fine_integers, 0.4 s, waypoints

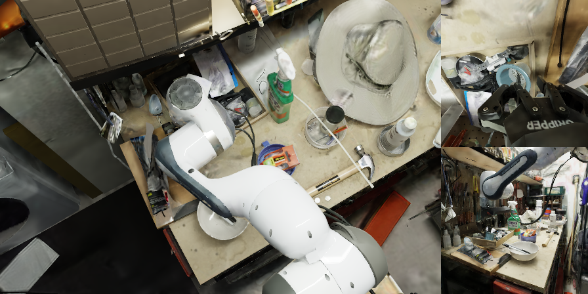R 751 20 74, 15 -3 -99, 8 100 -2, 42. Camera 328 157 1273, 26 -15 -95, -49 -87 0
75073,1994,7361,1217,29831,-408,4166

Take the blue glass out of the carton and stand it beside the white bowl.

75275,1682,7247,1165,29722,-619,45
